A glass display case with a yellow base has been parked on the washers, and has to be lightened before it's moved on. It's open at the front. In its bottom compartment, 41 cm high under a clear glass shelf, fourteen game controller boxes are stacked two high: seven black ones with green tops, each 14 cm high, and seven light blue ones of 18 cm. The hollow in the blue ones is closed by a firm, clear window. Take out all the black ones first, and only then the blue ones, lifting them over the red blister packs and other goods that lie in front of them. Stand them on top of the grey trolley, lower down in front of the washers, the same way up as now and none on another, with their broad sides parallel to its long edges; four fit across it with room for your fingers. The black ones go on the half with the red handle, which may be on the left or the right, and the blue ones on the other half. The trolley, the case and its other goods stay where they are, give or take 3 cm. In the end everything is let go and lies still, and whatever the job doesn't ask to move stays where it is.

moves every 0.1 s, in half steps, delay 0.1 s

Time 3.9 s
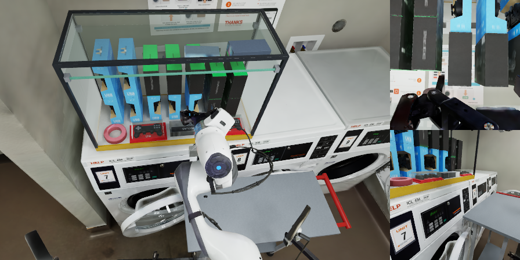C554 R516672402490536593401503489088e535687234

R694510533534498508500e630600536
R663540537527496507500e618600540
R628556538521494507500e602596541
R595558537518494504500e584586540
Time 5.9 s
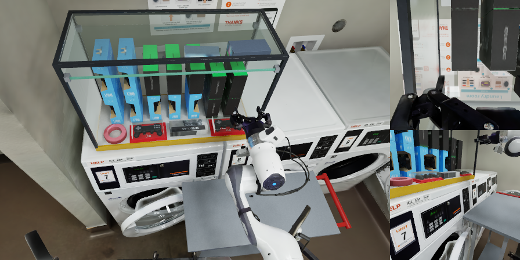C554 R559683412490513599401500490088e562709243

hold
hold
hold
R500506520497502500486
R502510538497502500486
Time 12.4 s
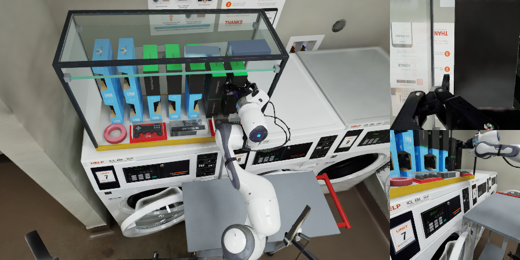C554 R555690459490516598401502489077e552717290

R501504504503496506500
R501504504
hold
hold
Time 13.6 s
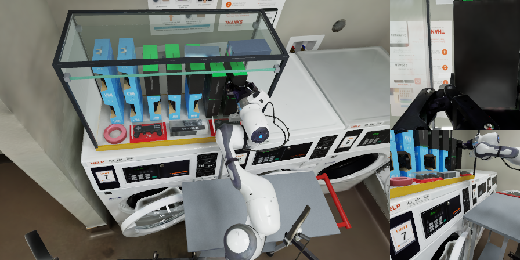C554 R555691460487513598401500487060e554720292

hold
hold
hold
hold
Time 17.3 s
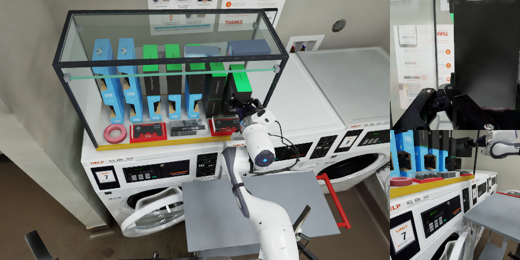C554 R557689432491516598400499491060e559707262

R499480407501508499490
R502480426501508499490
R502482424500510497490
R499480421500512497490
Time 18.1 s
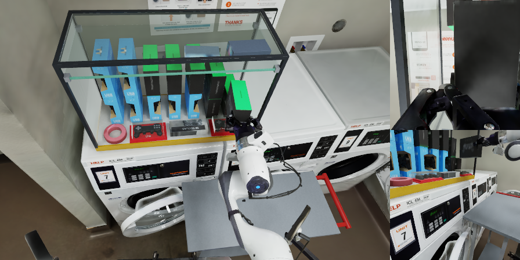C554 R553689407499520598400499500060e548695237

R513492421496526496490
R520494422494528497490
R519482438500524497490
R532484436500526497490
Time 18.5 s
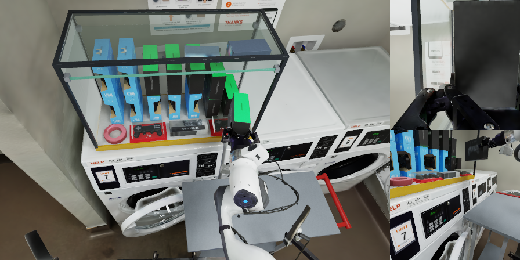C554 R553694395511525596401499512060e533687226

R545488435500528497490
R546484442500526497490
R557486444500528497490
R566490450500530497490
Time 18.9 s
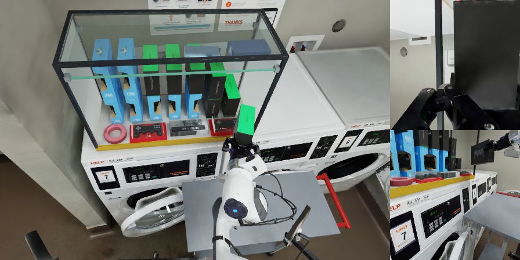C554 R558699385524530592403499525060e519683220

R573492451500534497490
R583496464500536497490
R590496477500536497490
R593494488500534497490
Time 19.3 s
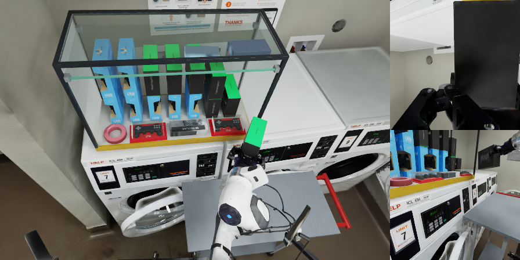C554 R567707377539534586409499542060e508680220

R571476502501524496490
R572468515503522494490
R578464523504524493490
R591466527506528491490
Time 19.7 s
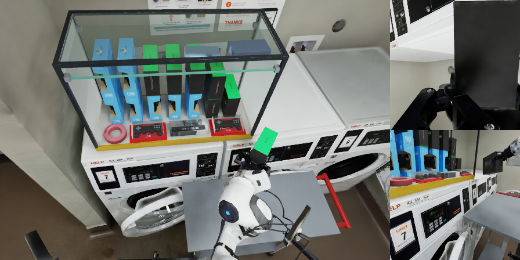C554 R577716374549539578416499554060e502677227

R579456528506522491490
R581458535506522491490
R584460540506522491490
R590466543507526490490
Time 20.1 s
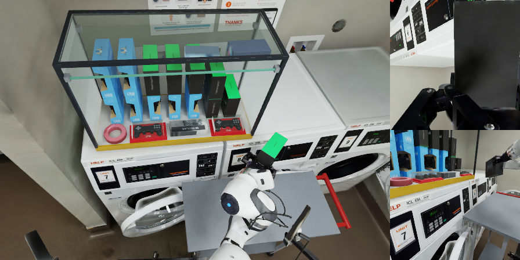C554 R587723375558542570423499564060e502675236

R574456542507520490490
R575460546508520489490
R578464546507522487490
R587470549507526487490
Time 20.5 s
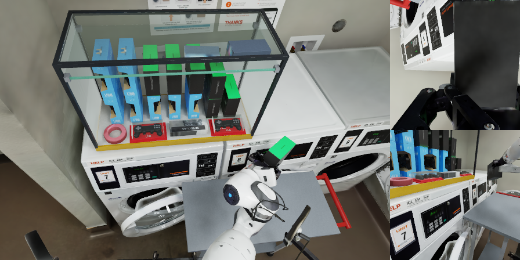C554 R596729378565543562432499573060e504675245

R570458546507520487490
R568464550508518486490
R570468552510520484490
R577476553510524484490
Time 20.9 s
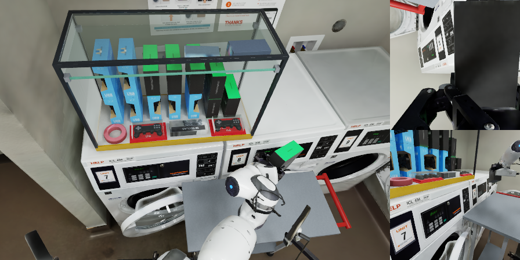C554 R606737380573544553441500581060e506675255

R561464552510518484490
R561470555510518484490
R563474553510520482490
R570482552511522480490
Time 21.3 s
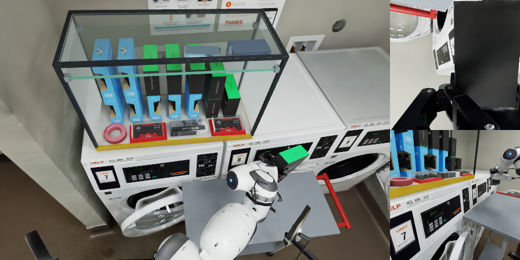C554 R614745382579542544451500587060e508677266

R556470549510516482490
R556474552510516479490
R558476552511518477490
R564482549511522474490
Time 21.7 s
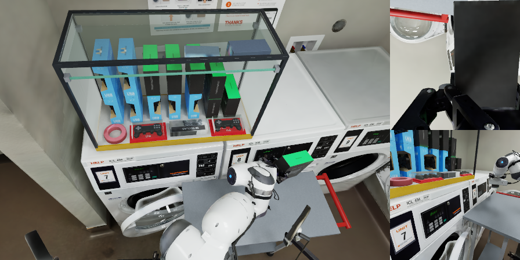C554 R622754383585540535462501592060e510681276

R551472550510516479490
R553476552510514476490
R557478550510514476490
R563484547510516473490
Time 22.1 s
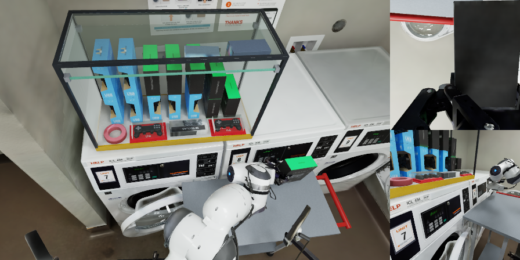C554 R629764383590535525472501596060e512686286

R553472549508512474490
R556476552508510474490
R558478552508510472490
R563480550508510472490
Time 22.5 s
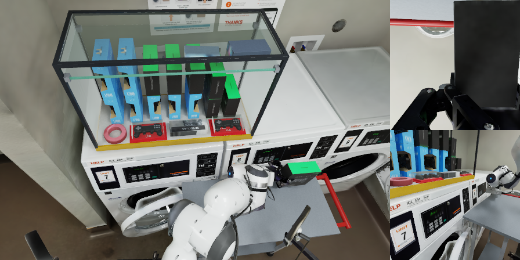C554 R636773383594529517481502598060e514692296

R566480553507508473490
R561476557507506476490
R556468557508504477490
R549456559508502480490
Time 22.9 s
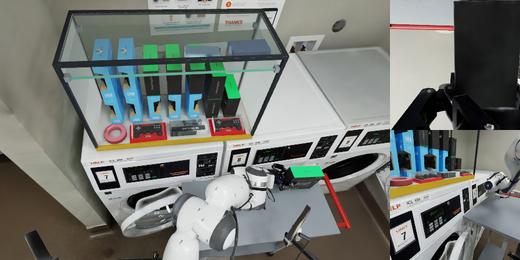C554 R644782383597523512487503599060e517701304

R540450559508500483490
R530448558506498486490
R525448555507498487490
R517446551506498489490
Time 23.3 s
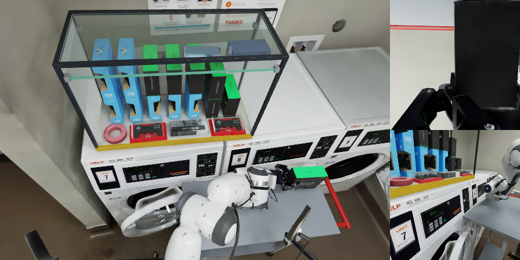C554 R649785384598519510489502599060e519707309

R515446551507498490490
R515446551507498490490
R516448552506498491490
R516452552506498491490
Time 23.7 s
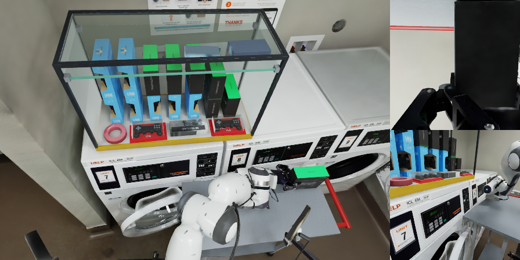C554 R651786385598518510489502599060e520709310

R513450552506498491490
R509448551507498493490
R502448549506498494490
R500448548506498494490
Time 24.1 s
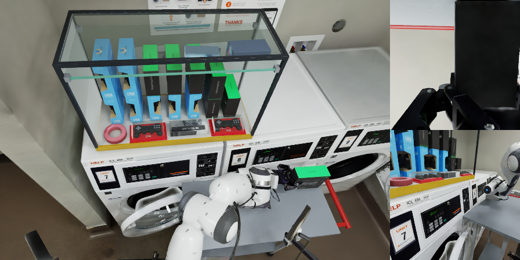C554 R653786385598517510489503599060e521710311

R499448547506498494490
R499448547506498494490
R499448544504498493490
R499454535501498493490
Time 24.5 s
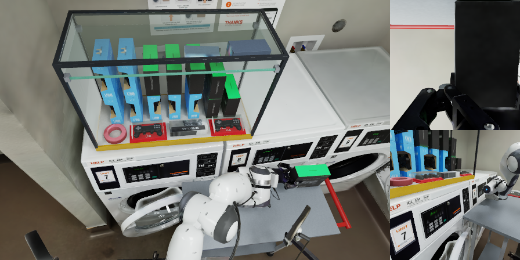C554 R653785388598516510489500599060e521711311

R499466521
R500482506
R503492494
R503500491
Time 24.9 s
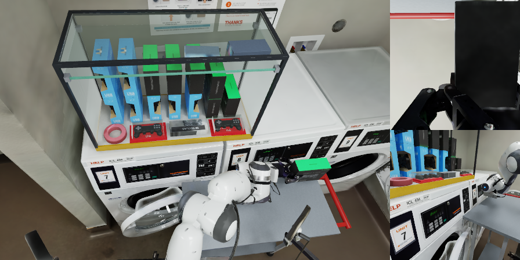C554 R653780392598514512488500599060e521711311

R500502492
R499502496
R497500497
R497500497
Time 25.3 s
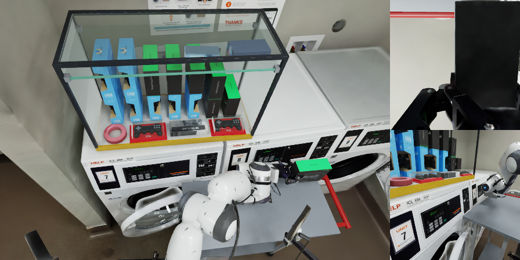C554 R654780392598514511488501599060e521712312

R497498497
R499500496
R499500496
R499500496
R499500496
R497500497
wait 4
R501506499
R504514499
R504516499
R504520501
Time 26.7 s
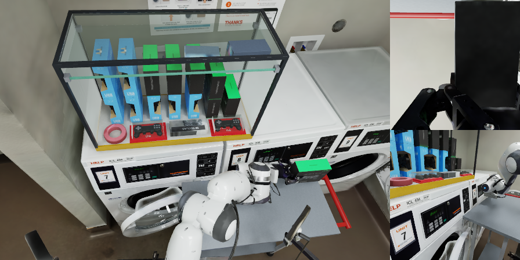C554 R653781391598514511489501599060e521712312

R507522504
R509526506
R509522508
R511524508
